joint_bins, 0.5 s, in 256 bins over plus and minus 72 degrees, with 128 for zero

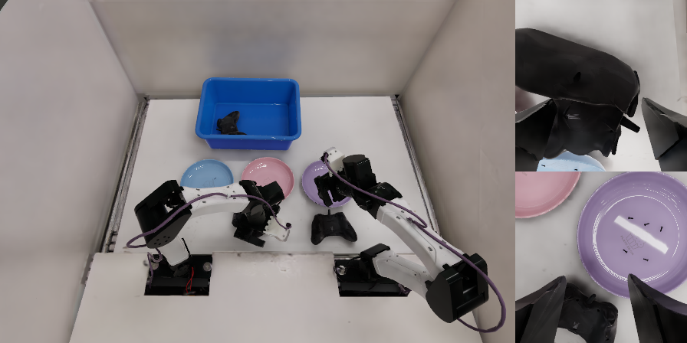R joints 26 58 40 -27 -7 -7, 239 -171 123, 57 40 -72, 57 -82 -1, 64. L joints -60 93 55 -47 8 53, 139 79 26, -7 -15 -99, -92 39 1, 94. Camera -175 39 967, 49 2 -87, 3 -100 -1

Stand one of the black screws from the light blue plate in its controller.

133 129 126 136 110 112 174 135 122 142 106 120 80 194
